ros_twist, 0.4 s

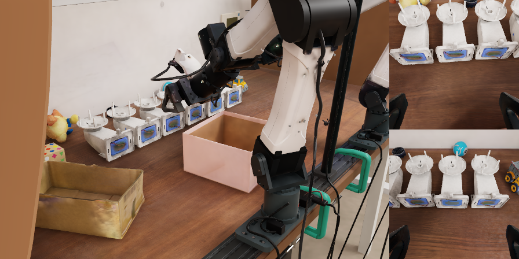R 367 -182 189, 84 1 -54, 1 -100 0, 93. L 351 139 152, 78 -1 -62, -4 -100 -3, 93. Camera -289 807 480, 61 -69 -40, -75 -66 -1

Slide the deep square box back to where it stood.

right_twist: {linear: {x: -0.001, y: 0.000, z: -0.002}, angular: {x: 0.00, y: 0.01, z: 0.00}}
right_gripper: {position: 0.093}
left_twist: {linear: {x: -0.004, y: 0.008, z: -0.007}, angular: {x: 0.01, y: 0.03, z: 0.01}}
left_gripper: {position: 0.093}
